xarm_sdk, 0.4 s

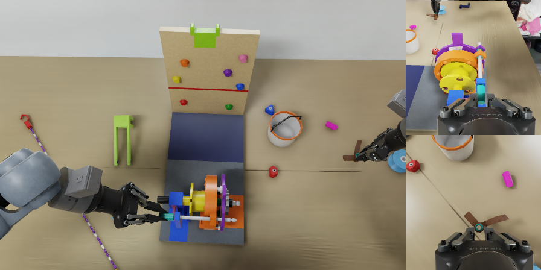R 509 -422 65, 9 22 -97, 74 -67 -8, 18. L 326 88 159, -5 -70 -71, -100 5 3, 15. Camera 152 1 913, 45 0 -90, 0 -100 0
right.set_servo_cartesian([508.9, -422.2, 65.4, -175.5, -12.9, 47.0])
right.set_gripper_position(147)
left.set_servo_cartesian([325.9, 88.4, 158.6, 177.8, -44.8, -91.1])
left.set_gripper_position(122)

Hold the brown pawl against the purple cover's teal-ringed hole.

right.set_servo_cartesian([501.3, -406.3, 76.1, -173.2, -16.6, 46.6])
right.set_gripper_position(0)
left.set_gripper_position(0)
